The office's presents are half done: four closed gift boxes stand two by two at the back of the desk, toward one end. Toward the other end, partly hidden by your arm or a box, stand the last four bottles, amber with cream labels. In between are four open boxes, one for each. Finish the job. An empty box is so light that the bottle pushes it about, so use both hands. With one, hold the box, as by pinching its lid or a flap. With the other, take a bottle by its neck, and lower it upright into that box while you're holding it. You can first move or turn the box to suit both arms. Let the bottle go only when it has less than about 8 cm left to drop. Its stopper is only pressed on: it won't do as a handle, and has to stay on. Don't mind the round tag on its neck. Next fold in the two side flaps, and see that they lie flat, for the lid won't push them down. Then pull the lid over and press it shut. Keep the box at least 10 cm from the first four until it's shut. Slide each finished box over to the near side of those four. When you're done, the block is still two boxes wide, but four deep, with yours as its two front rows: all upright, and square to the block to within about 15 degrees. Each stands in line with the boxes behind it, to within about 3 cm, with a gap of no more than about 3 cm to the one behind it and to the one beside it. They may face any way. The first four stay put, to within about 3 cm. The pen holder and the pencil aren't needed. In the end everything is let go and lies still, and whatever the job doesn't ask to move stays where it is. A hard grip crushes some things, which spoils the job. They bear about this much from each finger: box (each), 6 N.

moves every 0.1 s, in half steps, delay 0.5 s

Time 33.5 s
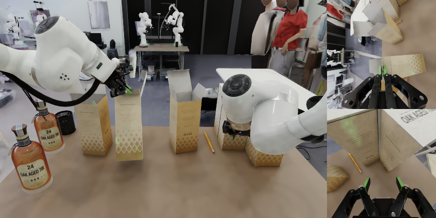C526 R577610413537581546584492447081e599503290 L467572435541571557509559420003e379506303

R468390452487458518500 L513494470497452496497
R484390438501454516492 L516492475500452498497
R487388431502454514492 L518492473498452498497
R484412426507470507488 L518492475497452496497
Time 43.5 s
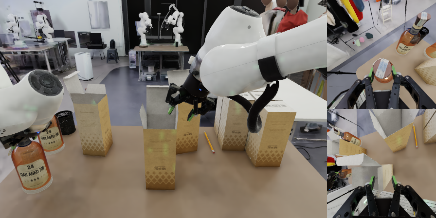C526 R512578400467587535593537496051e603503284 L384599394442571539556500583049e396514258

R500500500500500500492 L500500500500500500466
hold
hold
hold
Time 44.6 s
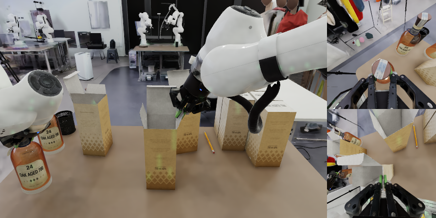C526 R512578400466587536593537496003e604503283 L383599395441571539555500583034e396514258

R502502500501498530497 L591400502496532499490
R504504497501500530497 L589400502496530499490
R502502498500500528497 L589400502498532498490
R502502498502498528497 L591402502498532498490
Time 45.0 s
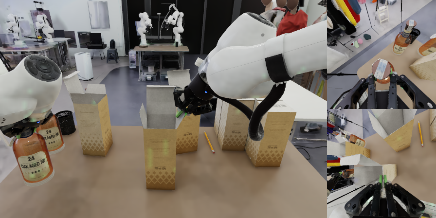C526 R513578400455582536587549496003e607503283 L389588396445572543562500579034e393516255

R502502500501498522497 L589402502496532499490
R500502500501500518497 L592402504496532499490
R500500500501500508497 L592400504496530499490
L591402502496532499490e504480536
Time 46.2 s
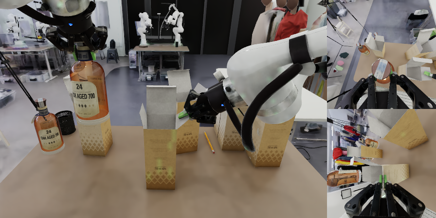C526 R514579400429561537565576498003e623507290 L448529397488576564598500518034e383512265

L612496517500516498490
L606502518500516498490
L574518517500510500490
L543530513500506500490
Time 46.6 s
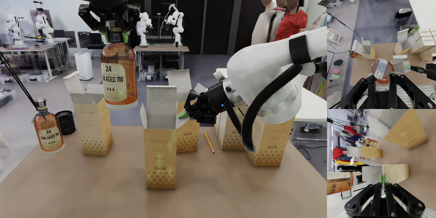C526 R514579400430561537565576498003e623507290 L472520398500577563600500500034e388507277

L512540512
L504542510
L497534507
L497518505
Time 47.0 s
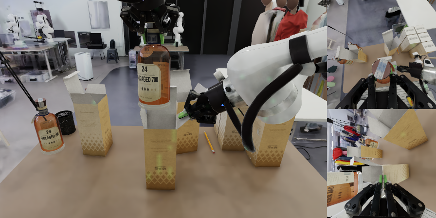C526 R514579400430561537565576498003e623507290 L495522401508578562599499488034e397505289

hold
L498494500
L498490500
L498492500
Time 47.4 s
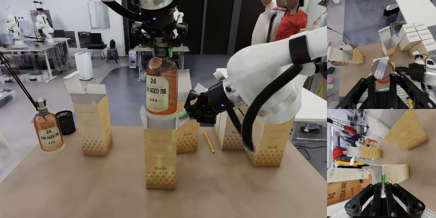C526 R514579400430561537565576498003e623507290 L499531403509579561599499487034e399505292

L498492500
L498492500
L498494500
hold
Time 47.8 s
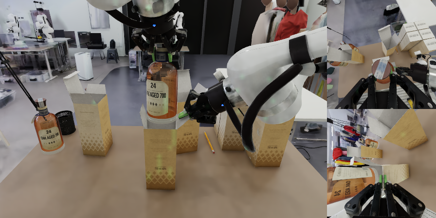C526 R514579400430561537565576498003e623507290 L499534404509579561599499487034e398505292

hold
hold
hold
L498504500
L496510503
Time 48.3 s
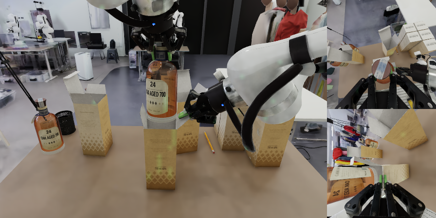C526 R514579400430561537565576498003e623507290 L499533404509578562599499487034e398505291

L496516503
L496516503
L496512501
L499510504
L499512506
L499512506
L501512506
L501512506
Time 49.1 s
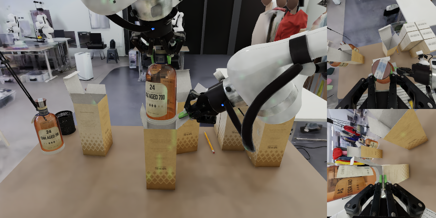C526 R514579400430561537565576498003e623507290 L498535404509578562599499486034e398505291

L501512508
L501514506
L500514502
L498514500502500498490
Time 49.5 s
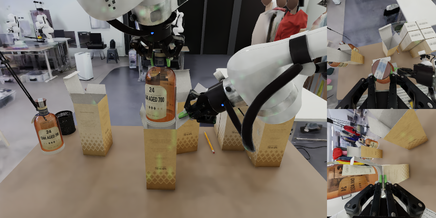C526 R514579400430561537565576498003e623507290 L498538405509578562599499486034e398505291

L498512500
L498512498
L498510500
L500504500
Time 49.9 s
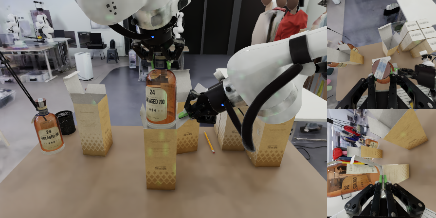C526 R514579400430561537565576498003e623507290 L498540406509578561599499486034e398505291

hold
hold
L499508496504498501490
L499518494
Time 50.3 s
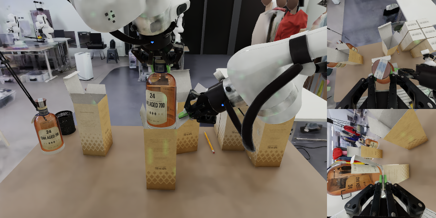C526 R514579400430561537565576498003e623507290 L498542406510578562599498486034e397505291

L498540486508500501490
L497554482512500498490
R500502500 L497572478512500498490
L497580482510500498490
L497590494
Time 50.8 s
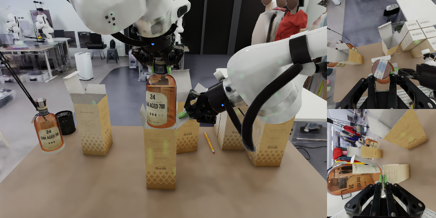C526 R514579400430561537565576498003e623507290 L498544405509577563599499487034e397505290

R502502502 L499596496
L500596500
L502592502
L500574502
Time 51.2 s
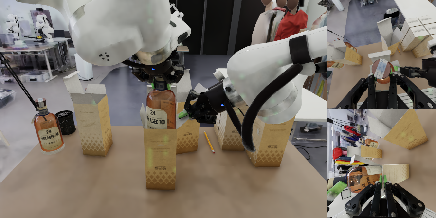C526 R514579400430561537565576498003e623507290 L498556401510573568599499486034e396505286

L498558502
L498532502502498500522
L500520502502498500522
L500506502502500500522
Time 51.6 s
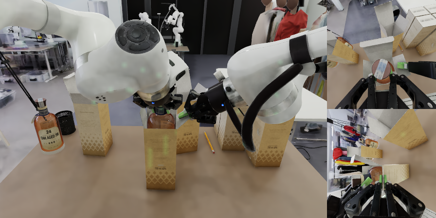C526 R514579400430561537565576498003e623507290 L498576400510572569599499486034e398505287

L498506500500500500515
L498508498498500500508
L496508499
L496508499
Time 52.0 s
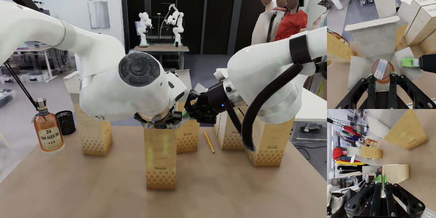C526 R514579400430560537565576498003e623507290 L498586401510571569599499487037e400505290

L496508499
L498504498
hold
hold
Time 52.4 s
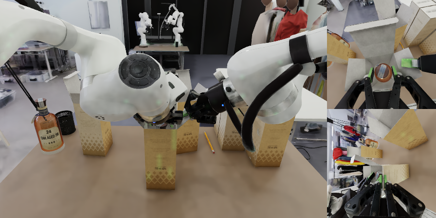C526 R514579400430560537565576498003e623507290 L498586401510571570599499486056e401505290

L499482494
L500464488
R500502500500500500514 L492426475500502502500
R500502500500500500508 L485406468500504502500
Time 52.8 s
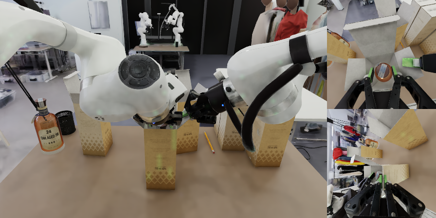C526 R514579400430560537565576498003e623507290 L498587401510571570599499486056e400505290

R498498500500500500523 L456414477500520500500
R496490501500500502514 L434436490500536500500
R494478499500500502516 L406484507498548498482
R489466496500500500507 L397510512500552498482
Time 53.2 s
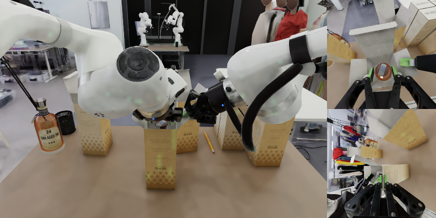C526 R514579400430560537565576498004e623507290 L498581399511571570599499486056e398506287

R475458496 L411548512500554498471
R467464495 L425564514500556498479
R458488501 L461582510498550498473
R454502501 L482586511498546498481
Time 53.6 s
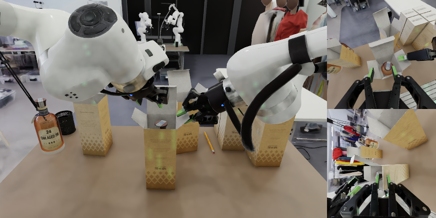C526 R514579400430561537565576498026e622507290 L488565396522570568595501468055e384508277

R468516503500500502491 L521558505500530498480
R484520503500500502491 L545526505500516498488
R500524502500500502478 L549482502502506500491
R498522500500500500484 L537462502
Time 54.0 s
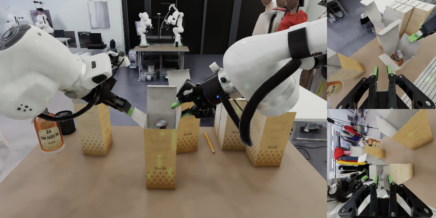C526 R509573399430561537565576498030e619506288 L470575400546570555576501435024e364512282

R494522499500500500482 L534448499
R494520501500500500492 L544454495
R496510503500500500495 L560480496
R498504502 L567506499
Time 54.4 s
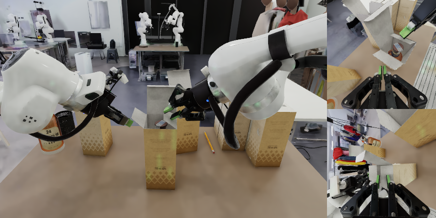C526 R504577400430561537565576498020e615505292 L474585400556569545562500421002e358513295

R515486504495494483500 L557530499
R529470505491492467500 L540534500
R556454519484490462500 L514528500
R567448528485490470500 L508522499
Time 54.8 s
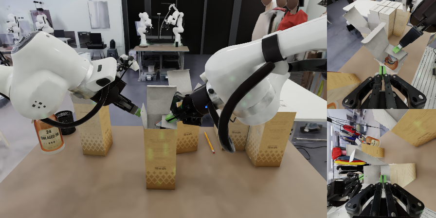C526 R503581400430561537565576497000e614505294 L482575400557569545562500421000e362512296

R564460546489490492500 L502512500
R556474558490492504500 L502508500
R527482579493492519500 L497502496
R504476590494494527500 L493494495
